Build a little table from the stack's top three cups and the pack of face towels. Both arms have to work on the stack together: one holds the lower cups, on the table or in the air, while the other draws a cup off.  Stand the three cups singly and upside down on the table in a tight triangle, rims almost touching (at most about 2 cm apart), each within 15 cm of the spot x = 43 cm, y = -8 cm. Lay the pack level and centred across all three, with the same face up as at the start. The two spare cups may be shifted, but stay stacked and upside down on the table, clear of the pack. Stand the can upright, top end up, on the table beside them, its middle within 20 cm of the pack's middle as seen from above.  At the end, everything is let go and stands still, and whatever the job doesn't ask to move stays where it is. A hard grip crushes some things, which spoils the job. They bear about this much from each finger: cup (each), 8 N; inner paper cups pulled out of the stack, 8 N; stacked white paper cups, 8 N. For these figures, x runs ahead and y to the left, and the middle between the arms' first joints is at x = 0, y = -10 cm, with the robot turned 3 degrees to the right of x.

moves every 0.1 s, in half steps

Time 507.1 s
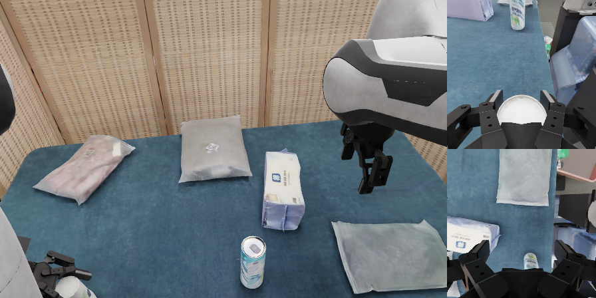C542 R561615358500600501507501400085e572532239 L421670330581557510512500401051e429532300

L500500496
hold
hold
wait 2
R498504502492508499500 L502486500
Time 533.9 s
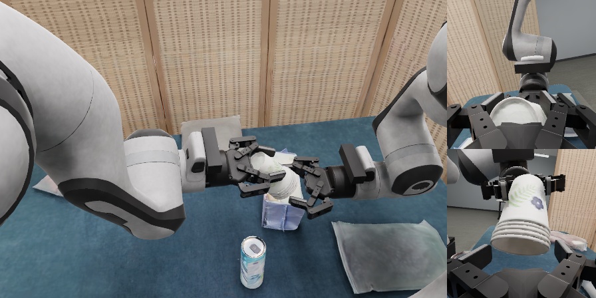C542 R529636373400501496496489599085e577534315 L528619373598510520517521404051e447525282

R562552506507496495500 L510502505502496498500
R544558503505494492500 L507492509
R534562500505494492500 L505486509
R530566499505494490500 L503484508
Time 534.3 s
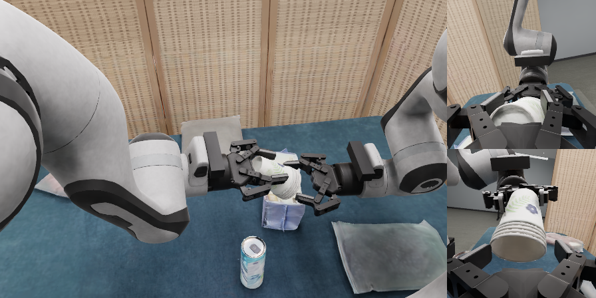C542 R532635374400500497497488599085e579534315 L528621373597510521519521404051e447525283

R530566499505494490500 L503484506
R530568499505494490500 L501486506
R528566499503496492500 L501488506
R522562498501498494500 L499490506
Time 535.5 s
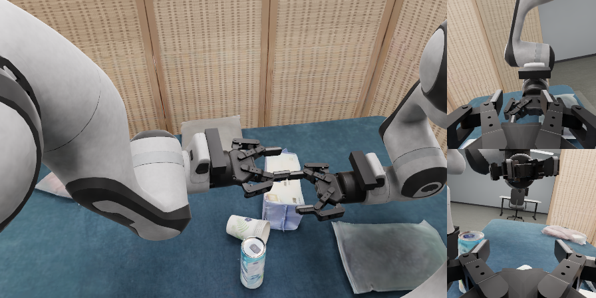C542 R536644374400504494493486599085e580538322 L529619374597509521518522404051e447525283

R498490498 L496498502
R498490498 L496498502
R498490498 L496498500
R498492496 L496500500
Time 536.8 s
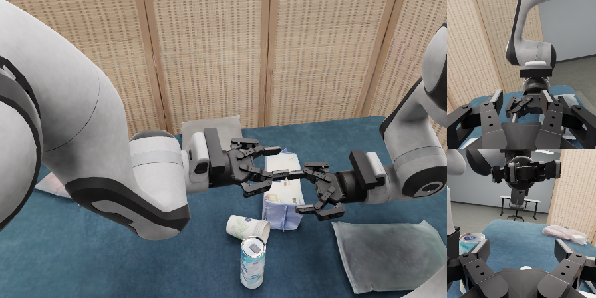C542 R535643373400504494493487599085e580537320 L529619374597509521519521404051e447525283

R498502502508494499460 L486500497500500500527
R498504500515486495460 L474500497498500500527
R494508497531466491460 L438502495496502502526
R492514497550450487460 L409502490492506503513
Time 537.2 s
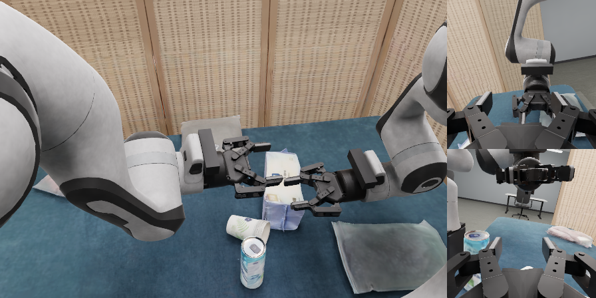C542 R535643372401508486485481597048e579537320 L525620374597509522519520404078e446525283

R488520501566432483460 L375500487488508503500
R486526503575422480464 L353496485486508503500
R483530504579414480478 L343492479485508505500
R483530504581412480493 L342490477485508505500
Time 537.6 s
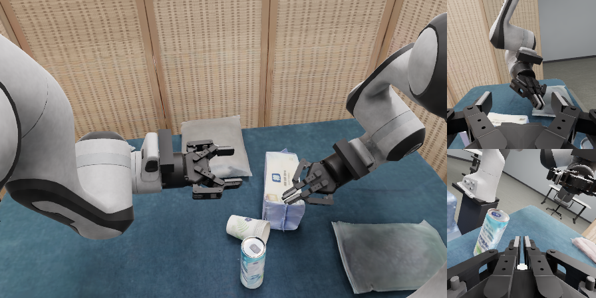C542 R533646371415529457448454572006e575537320 L503621374598512518516513402078e441525283

R484530502580412482500 L345490478485510505500
R486528499580412482500 L347492480485510505500
R488526497578410482500 L355494487485510506500
R491524493578410482500 L362500494485510508500
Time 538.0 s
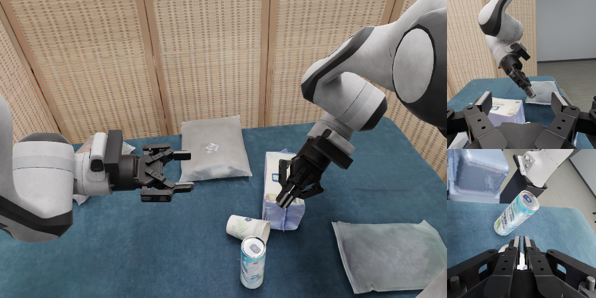C542 R531650371444560443420444521006e568534316 L479620370598513514514506401078e436525281

R491522493576410484500 L384506498487510509500
R491522487576410484500 L401514502487510509500
R494524481574410482500 L429520505489512509500
R495526475574410482500 L449524505491512509500
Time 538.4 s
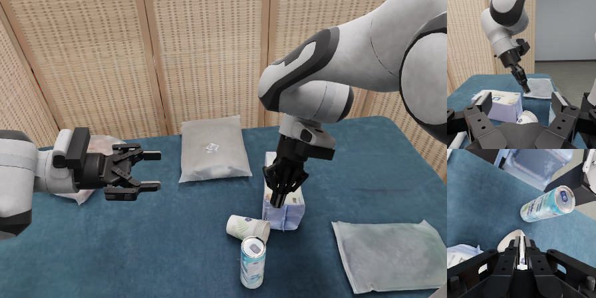C542 R529652373472583452416455469006e564530307 L465618369598513513513503401078e435525282

R497526474570412481500 L469524507493510507500
R497524472566414481500 L483520506493508507500
R501522472556424484500 L490518503495508508500
R503520474548434485500 L492514501495508508500
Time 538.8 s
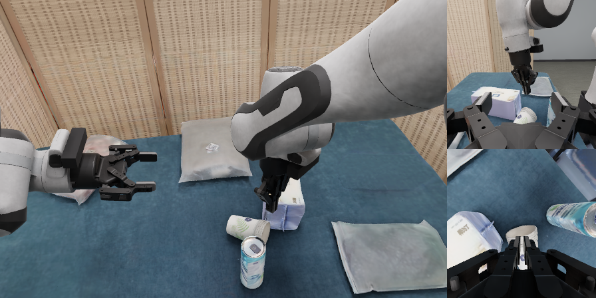C542 R526655372499599485437487423006e562525291 L463620370598514511511501401078e435526286

R508516479533450489500 L492512501497508508500
R510514483523462492500 L492512501497508506500
R511512487511476495500 L494510503497506506500
R511510489502484496500 L496510504
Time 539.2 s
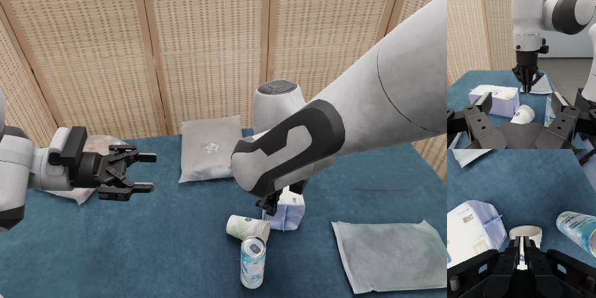C542 R525656371504600499449501414006e563524285 L462620370598516509509500400078e435526287

R509510491498488498500 L498508502
R507510493496490498500
R507510493496492498500
R507510493496492498500
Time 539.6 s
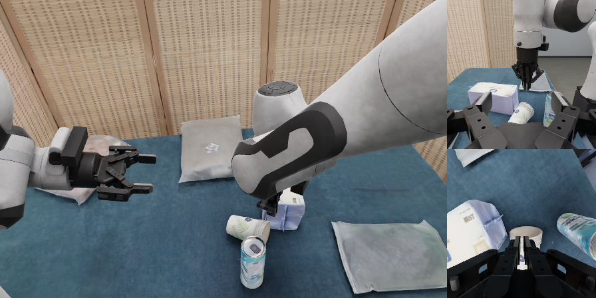C542 R526656370504600500452502412006e563524284 L461621370598518508508499400078e436527289

R507510493496494498500 L502496498
R505508494 L502496498
R504506496 L502496498
R502504500 L502496498
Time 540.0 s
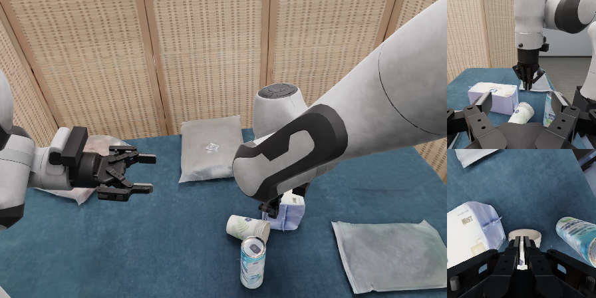C542 R527657369505600499454502411006e563524284 L461621370598518508508499400078e436527289

L502496498
L502496498
L502496498
L502496498
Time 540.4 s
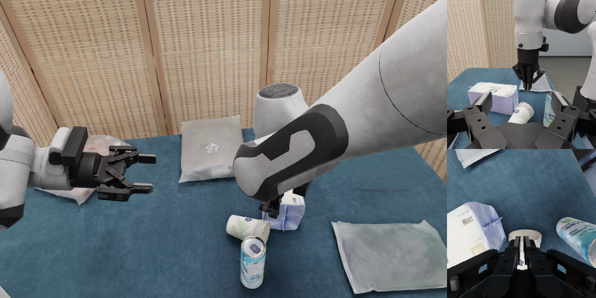C542 R527657369505600499454501411006e563524284 L461621370598518508508499400078e436527289

L502496498
L502496498
L502496498
R498502504 L502496498
R498502504 L502496498
R498518502
R500532500
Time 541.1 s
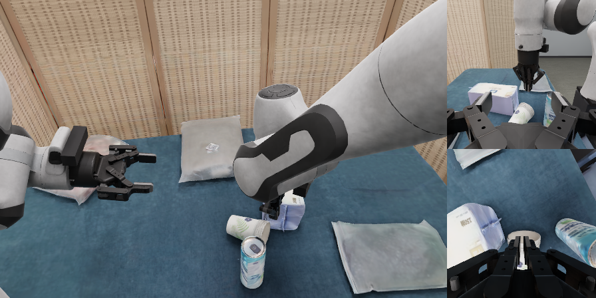C542 R527657369505600498454501411006e563524284 L461621370598518508508500400078e436526289

R500560496
R500582496
R500590496
R503590494
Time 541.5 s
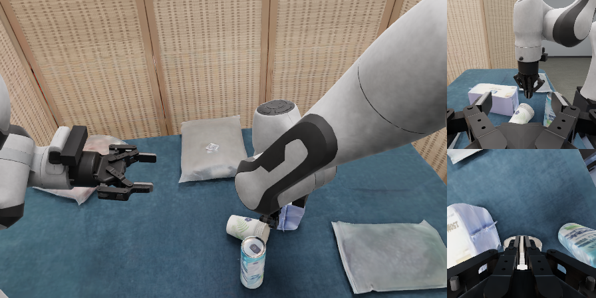C542 R527667368506600497456500410006e561525293 L462621370598517508508500400078e436526288

R500580496504504502500
R500568500504506502500
R487546507504506502500
R474528513504506502500
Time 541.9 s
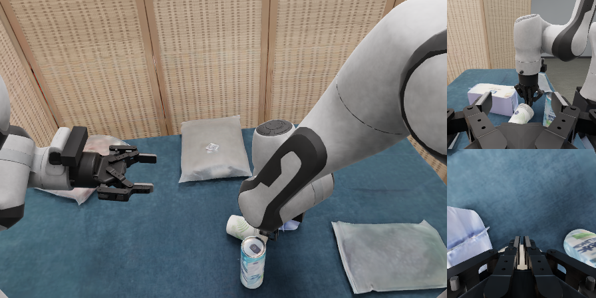C542 R527678367506600496456499410006e559528302 L462621370598517508508500400078e436526288

R461512522506506503500
R451502529506506503500
R445500528506506503500
R443500526506506503500
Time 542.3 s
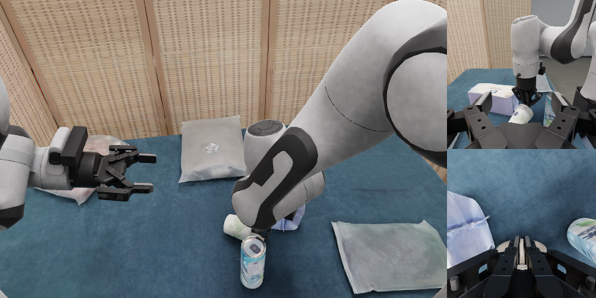C542 R522678370506600497456500410006e557530305 L462621370598517508508500400078e436526288

R445502522504506502500
R445502522502506502500
R447500523
R447500523
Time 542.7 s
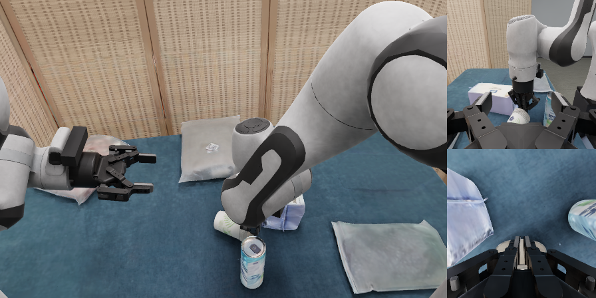C542 R516679373505600498456500410006e555531307 L462621370598518508508500400078e436526288

R460484516
R473470509
R486448503
R494428497502506500500
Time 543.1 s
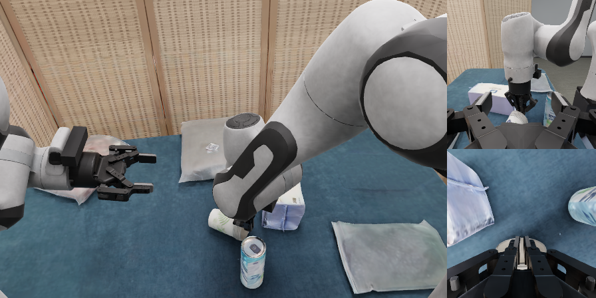C542 R513677375506600497456500410006e554532308 L462621370598517508508500400078e436526288

R479422504500506498540
R463422510500506498540
R454436513500506498540
R450452513500506500540
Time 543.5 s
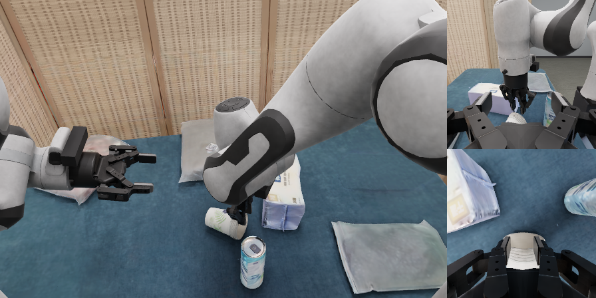C542 R510669377508600497457501410032e554530305 L462621370598517508508500400078e436526288

R465470504500506500540
R478482500500506500540
R486490497500508502529
R490492495500508502518
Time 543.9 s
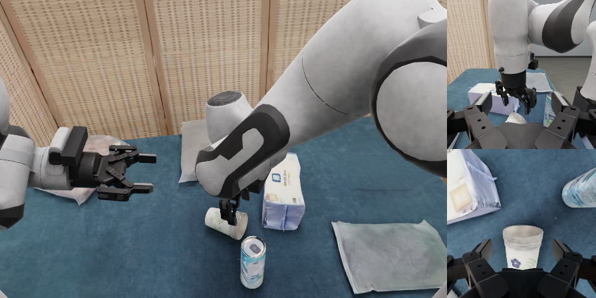C542 R507667378509600497457501410082e554530305 L462621370598517508508500400078e436526288

R490494495500508502506
R490494495500506502500
R490494495
R492494497
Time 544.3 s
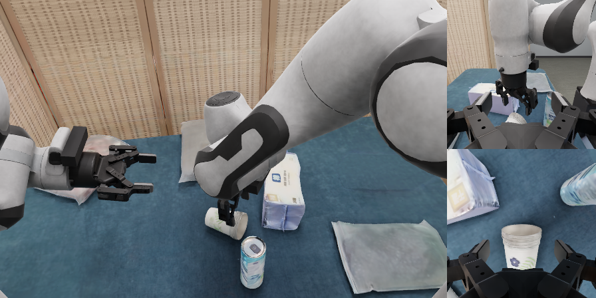C542 R506666378509600497456501410085e554530305 L462621370598517508508500400078e436526288

R496494498
R500494500
R502496500
R504496498
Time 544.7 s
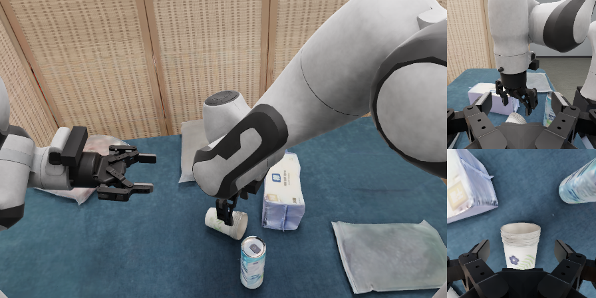C542 R505666378509600497455501411085e554530305 L462621370598517508508500400078e436526288

R502496498
R502496498
R502496498
R502496498
R502496498
R502496498
R502498498
R502508500
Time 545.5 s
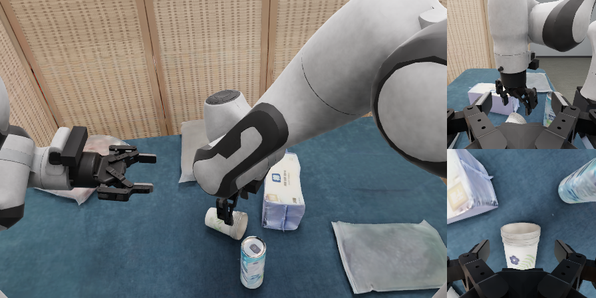C542 R505666378508600496454501411085e554530305 L462621370598517508508500400078e436526288

R504522502
R504538504500498498500
R503554506
R503566508
R501572512500498498500
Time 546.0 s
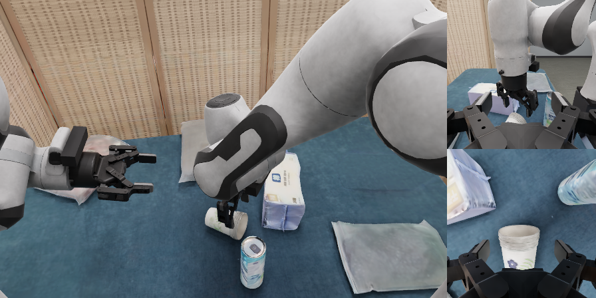C542 R506669377509599495454499411085e553531306 L462621370598517508508500400078e436526288

R500570516
R500564518
R500550520504498496500
R498538522506498497500
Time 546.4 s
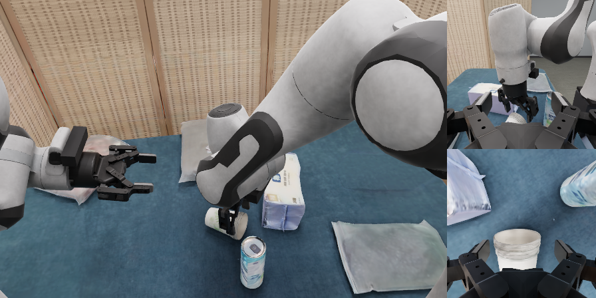C542 R506674376508599493454498411085e552533310 L462621370598517508508500400078e436526288

R498530522506498497500
R496524522506498497500
R496524522506498497500
R496524522506498497500
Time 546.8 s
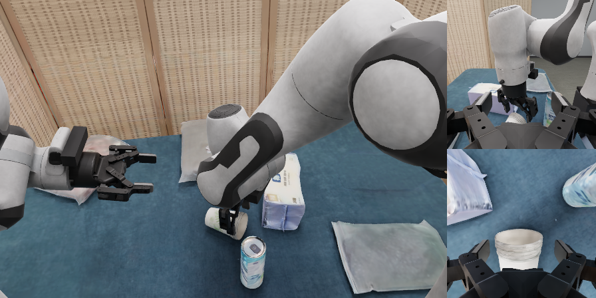C542 R506675377509599494455499411085e552533311 L462621370598517508508500400078e436526288

R496524518
R495520512
R493512505
R494504501
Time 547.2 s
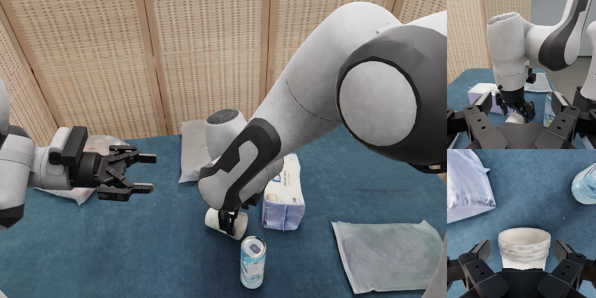C542 R506679379510599495455500411085e551535314 L462621370598517508508500400078e436526288

R498496500
R500492498
R504492498
R504492498
R504492496
R504492496
R504492496
R504492496
R504494496
